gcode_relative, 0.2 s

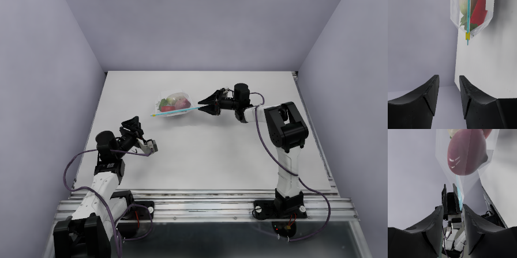R 435 6 130, 25 96 -16, -35 -7 -93, 29. L 320 271 168, 84 -50 -20, -27 -8 -96, 30. Camera -117 43 856, 50 0 -86, -1 -100 0

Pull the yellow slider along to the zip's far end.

T1 G91 G1 X0.3 Y0.4 Z-1.7 A-0.1 B0.3 C0.1 S29.8
T2 G91 G1 X0.1 Y-0.4 Z-2.5 A-0.1 B0.3 C-0.1 S30.4
